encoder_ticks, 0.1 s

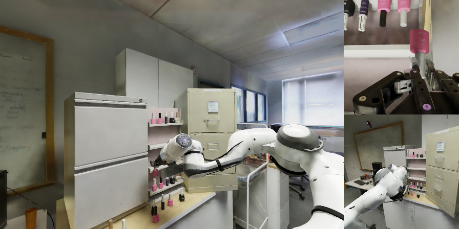R joints -74 55 90 -113 -111 135 70, 757 -3 265, 82 -9 -56, 11 99 0, 16. Camera 35 452 573, 77 -63 1, -63 -77 -1
1209,2678,3077,759,789,3586,2849,16

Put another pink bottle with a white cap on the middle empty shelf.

1191,2773,3095,848,975,3697,2462,0
